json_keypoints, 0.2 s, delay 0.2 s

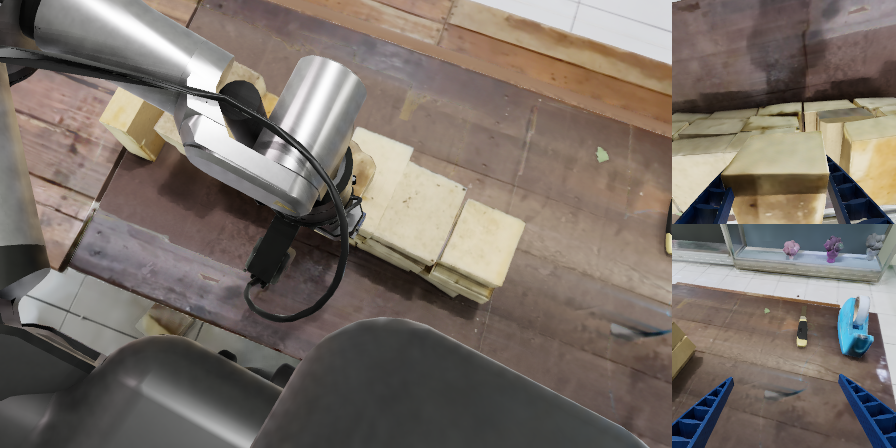R 341 -418 247, 77 30 -57, 36 -93 0, 101. L 280 141 200, 2 0 -100, 5 100 0, 66. Camera 123 33 885, 22 12 -97, 46 -89 0
{"right": {"points": [248.7, -453.7, 314.6, 318.8, -361.5, 246.5, 362.8, -474.2, 246.8]}, "left": {"points": [278.0, 141.9, 319.6, 282.2, 184.6, 199.5, 278.3, 98.3, 199.8]}}

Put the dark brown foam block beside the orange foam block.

{"left": {"points": [229.0, 194.3, 317.7, 221.7, 228.8, 197.6, 221.8, 158.0, 198.2]}}
